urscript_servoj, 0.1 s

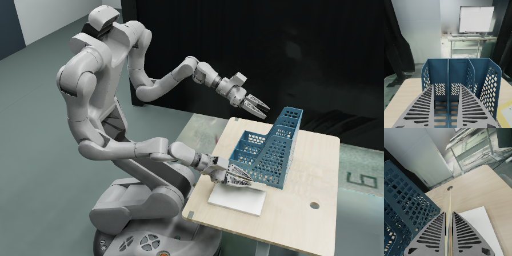R joints -81 2 -9 -112 35 -40 -14, 456 -38 109, 82 31 -48, 3 -86 -51, 15. L joints 80 5 -8 -143 -4 68 -9, 450 260 270, 91 -5 -42, -6 -100 -1, 56. Base. Camera 612 -1162 1136, -28 78 -56, 94 34 0
servoj([-1.4115, 0.0314, -0.1485, -1.9589, 0.6117, -0.7062, -0.2414]) # right
rq_move(224) # right
servoj([1.3920, 0.0922, -0.1371, -2.4999, -0.0618, 1.1929, -0.1532]) # left
rq_move(136) # left
set_base([0.000, 0.000, 0.0000])

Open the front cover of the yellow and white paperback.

servoj([-1.3873, 0.0474, -0.2328, -1.9926, 0.5354, -0.7448, -0.3511]) # right
rq_move(228) # right
rq_move(137) # left
